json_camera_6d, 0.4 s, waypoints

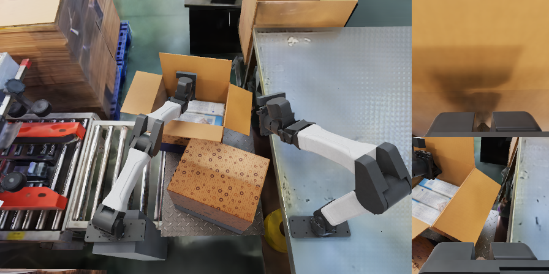R 217 -41 946, -20 -30 93, 96 -24 13, 0. L -76 -230 1237, 16 -57 80, 99 14 -9, 0. Camera 1212, 0 -48 -88
{"right": {"position": [0.217, -0.041, 0.946], "rotation": [-0.180, -0.923, -0.340, 0.963, -0.235, 0.129], "gripper": 0.000}, "left": {"position": [-0.076, -0.230, 1.237], "rotation": [0.060, -0.806, -0.589, 0.986, 0.141, -0.093], "gripper": 0.000}}

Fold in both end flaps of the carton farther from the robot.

{"right": {"position": [0.218, -0.042, 0.945], "rotation": [-0.181, -0.923, -0.340, 0.963, -0.237, 0.131], "gripper": 0.000}, "left": {"position": [-0.086, -0.221, 1.239], "rotation": [0.068, -0.812, -0.580, 0.987, 0.139, -0.079], "gripper": 0.000}}
